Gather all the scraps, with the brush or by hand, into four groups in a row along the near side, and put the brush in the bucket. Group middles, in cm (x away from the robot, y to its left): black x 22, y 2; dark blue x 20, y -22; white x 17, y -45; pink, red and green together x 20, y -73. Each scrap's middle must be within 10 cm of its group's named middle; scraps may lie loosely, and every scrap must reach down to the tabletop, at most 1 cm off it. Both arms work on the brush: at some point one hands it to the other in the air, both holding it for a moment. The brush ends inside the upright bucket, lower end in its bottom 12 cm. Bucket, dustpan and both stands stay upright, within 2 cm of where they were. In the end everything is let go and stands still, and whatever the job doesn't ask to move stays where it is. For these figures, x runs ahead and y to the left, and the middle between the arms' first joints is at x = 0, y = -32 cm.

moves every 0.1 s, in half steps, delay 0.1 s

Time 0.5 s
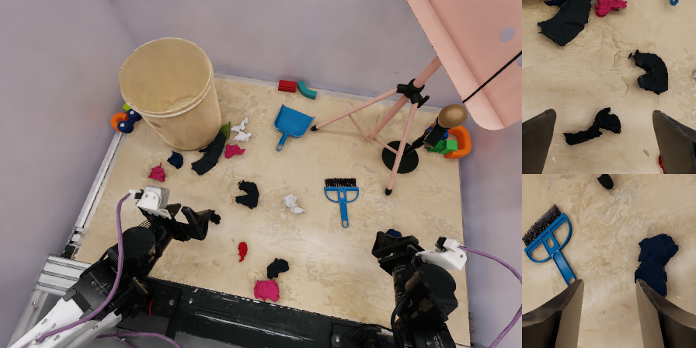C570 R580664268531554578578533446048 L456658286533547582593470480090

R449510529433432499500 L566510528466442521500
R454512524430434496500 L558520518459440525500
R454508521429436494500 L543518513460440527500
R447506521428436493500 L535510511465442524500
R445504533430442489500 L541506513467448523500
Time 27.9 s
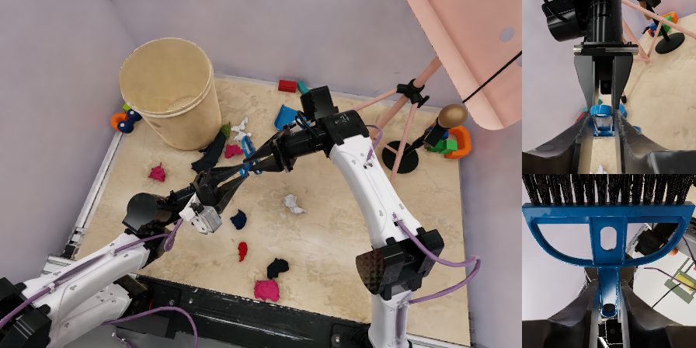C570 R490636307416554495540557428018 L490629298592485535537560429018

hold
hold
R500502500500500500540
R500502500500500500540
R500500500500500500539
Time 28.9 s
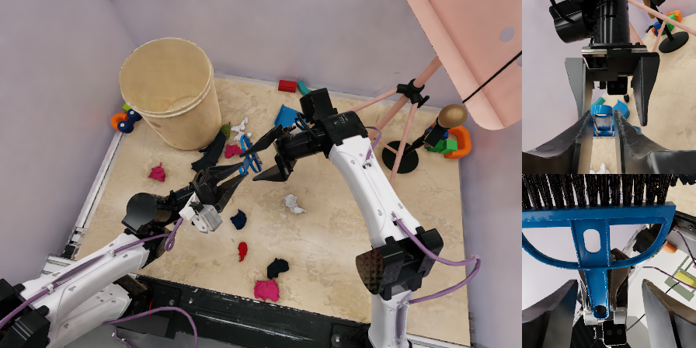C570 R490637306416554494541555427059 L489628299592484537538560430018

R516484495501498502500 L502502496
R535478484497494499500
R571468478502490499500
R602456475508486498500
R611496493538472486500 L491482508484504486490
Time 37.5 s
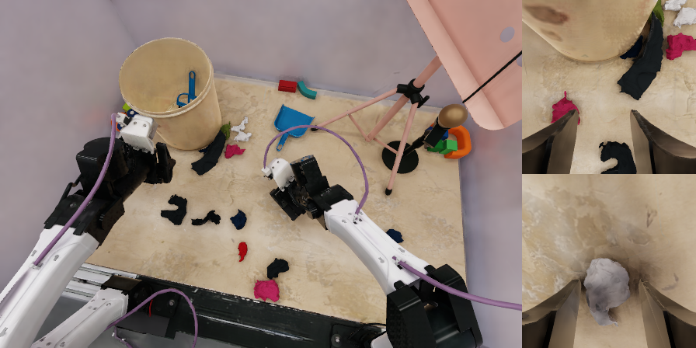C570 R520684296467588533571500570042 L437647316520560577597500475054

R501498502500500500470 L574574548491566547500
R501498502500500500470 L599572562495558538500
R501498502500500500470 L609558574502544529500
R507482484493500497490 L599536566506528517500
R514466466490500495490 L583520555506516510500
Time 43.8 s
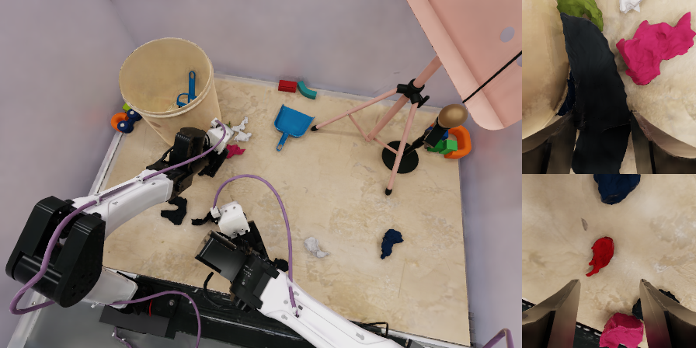C570 R486671261487588545595498530055 L461681331529573562578520441035

R480582517501508506500 L500500500501500502478
R499568505501506502500 L500500500501500502485
R511556498499504498500 L500500500501500502489
R511534498 L500500500500500500489
R507520500 L502500499500500500490
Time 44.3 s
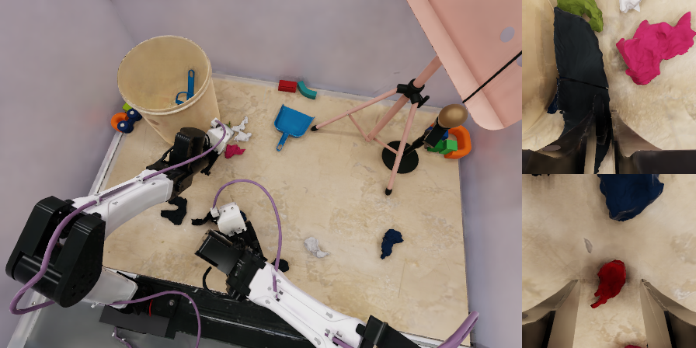C570 R484682263488588545596498528055 L461681331528573562579520441012

R507516500
R509516499
R511516498
R511516498
R511514498
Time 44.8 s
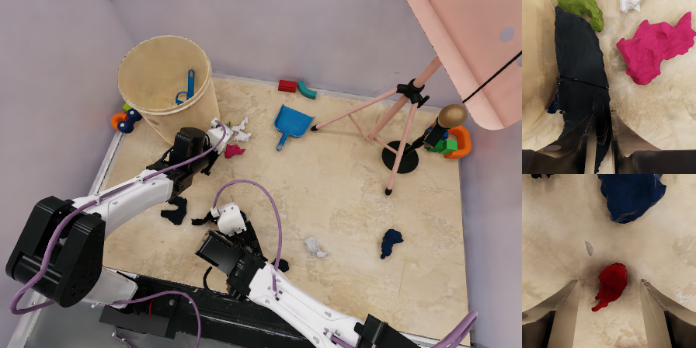C570 R484683263488588546596499528055 L461681331528573562579520441011

R504506500
hold
hold
hold
hold
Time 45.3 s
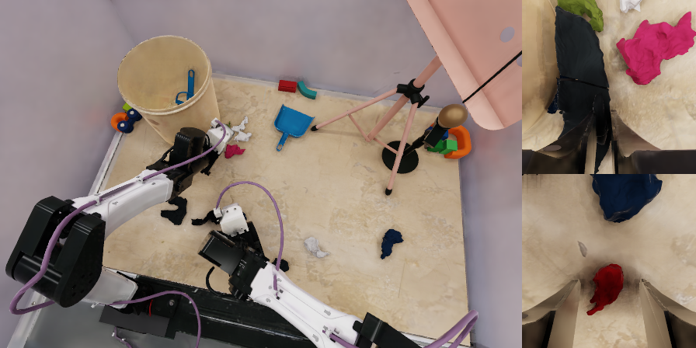C570 R485684263488588546596499527055 L461681331528573562579520441011

hold
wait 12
R502500499500500500460 L500498500500500500540
R502500499500500500460 L498500501500500500540
R502500499500500500460 L500500500500500500540
R500498500500500500475 L500500500500502500513
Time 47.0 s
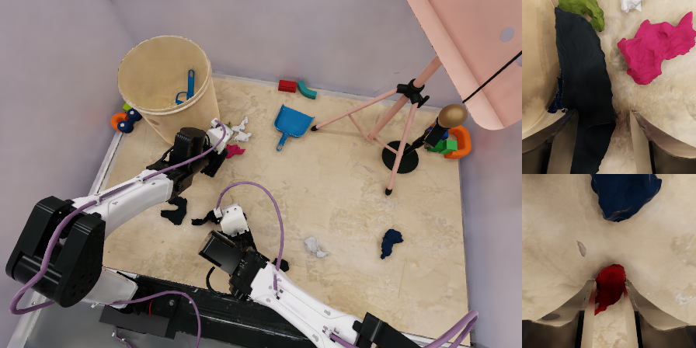C570 R485685263489588546596498527025 L461681332528573563579520442052

R500498500500500500475 L502500499500502500509
R500498500500500500475
hold
hold
hold
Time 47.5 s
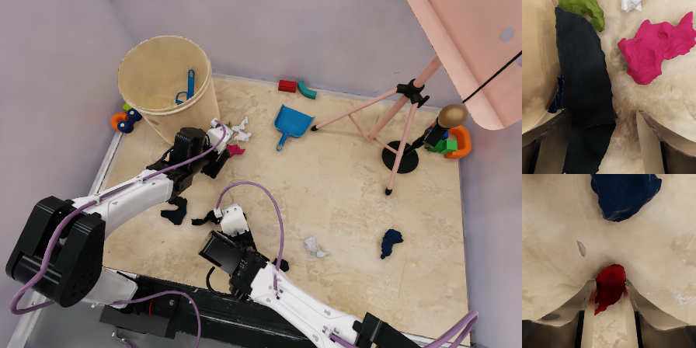C570 R485685263489588546596498527025 L461681332528573563579520442060

R515482493498500497490
R530466488495500491490 L499498498
R551430488497502495490 L498490485495498503500
R566398493500506500490 L498482471490496506500
R598398496503510505490 L509452443484496508500
R630422491503514505490 L524418420483496506500
R662470481499516498490 L554408392482500502500
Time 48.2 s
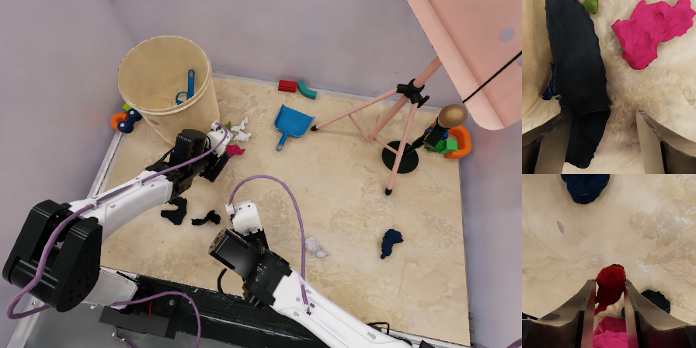C570 R496671262490588547598499522025 L460680326525578558578519441060

R669498474495516496490 L572410381483500499500
R667508470492514495490 L579442360478504502500
R663508468492512498490 L576470348472506503500
R654504469493510500490 L570482342469506507500
R650506469491506501490 L567480344467506508500
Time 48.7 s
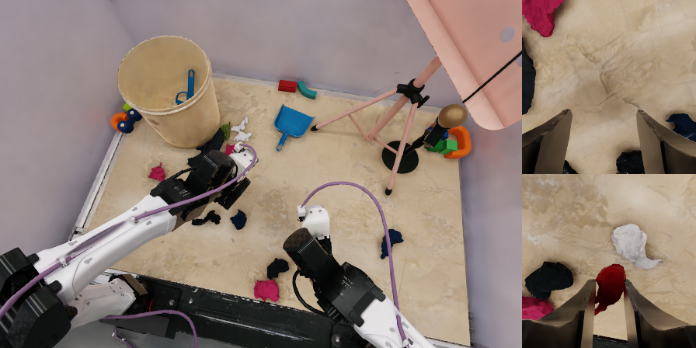C570 R532668259500588548600497504025 L477670301529584546572513432060

R645506472494504501490 L570474350470506509500
R642508476495500503490 L573470355472506508500
R639508478496498505490 L577474354475506508500
R636506480498496504490 L579486353475508508500
R629504489499496503490 L579502358477508512500
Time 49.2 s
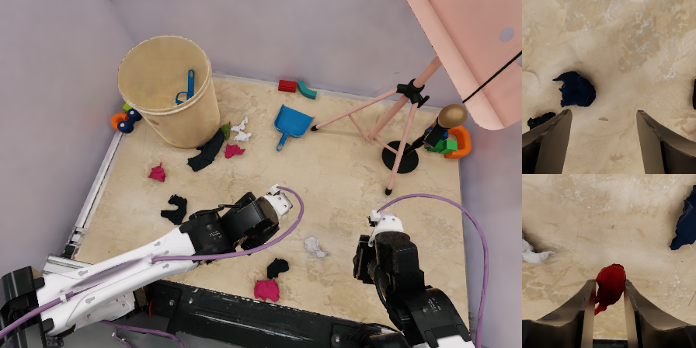C570 R566668255510587547599497484025 L494666271531591528561503421060

R625504494502496503490 L581508364480510510500
R616510506507498503490 L565510392486508508500
R614518517512500500490 L548510417491506508500
R595532529515496498490 L522502456494500506500
R582544534517494497490 L509494480
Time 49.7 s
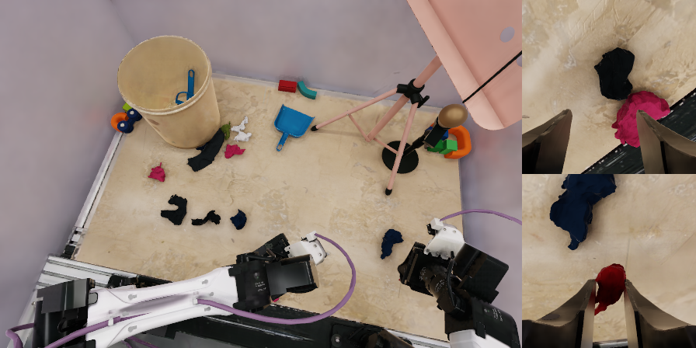C570 R594671249518589542594496467025 L508670248529595516552499414060

R549558526514492501490 L504488495
R529560520509492504490 L503488498
R510546517509492504490 L503488498
R503532517508492505490 L503488498
R501516521509492504490 L503490498
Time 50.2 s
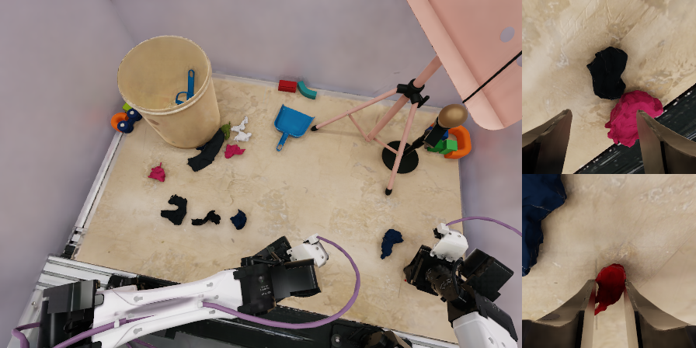C570 R602683248518590540594497465025 L508670247528595515553498415060

R501506521509492504490 L501496497
R499502522509492504490 L496502498
R498502520509492504490 L496504498
R495502519509492504490
R495502519509492504490
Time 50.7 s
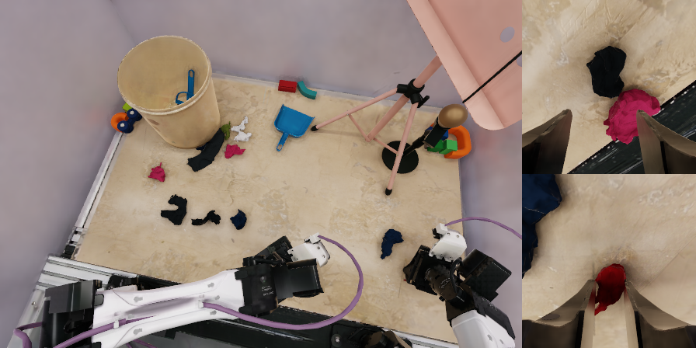C570 R602684248518590541594497465025 L508669246527595515554498416060

R496502516508492505490
R497502511505494504490
R499500505
R499498503
hold
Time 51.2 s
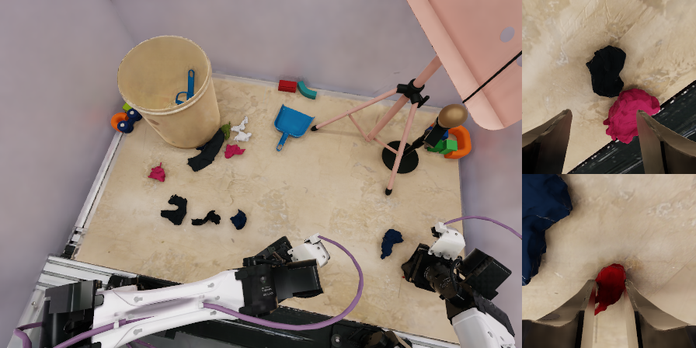C570 R602684250514589544595500469025 L508669246527595515554498416060

hold
hold
R500496500499502498525 L523522507501504495509
R499496498498502501525 L546546514503506489509
R489484486493502504524 L542570514502506492506
R481470472487502510500 L524582513501506497500
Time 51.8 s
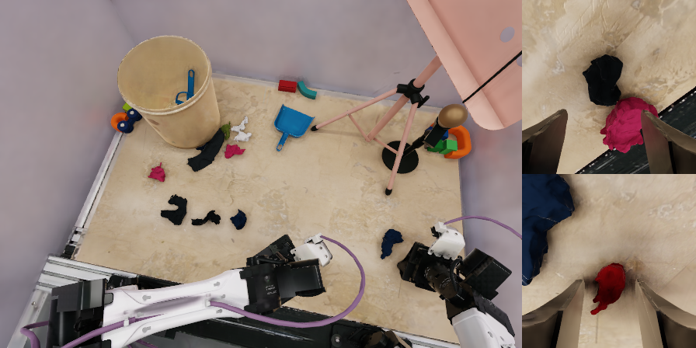C570 R601684250514589544595501469049 L513674247529595515553498415069

R480428475488502507500 L500568507
R489386486491502505500 L490550504499504503500
R506374506501502497500 L493526504
R515386512506502494500 L499514505
R504436500 L498510504
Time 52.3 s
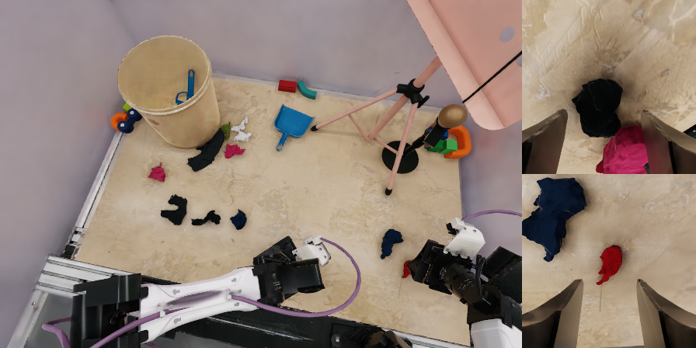C570 R602669251514588545595500469049 L512682247527595515552499415069

R496472490 L495510503
R493488488 L493510504
R495490491 L492510502
R497488495 L495508503
R500486496 L497504502
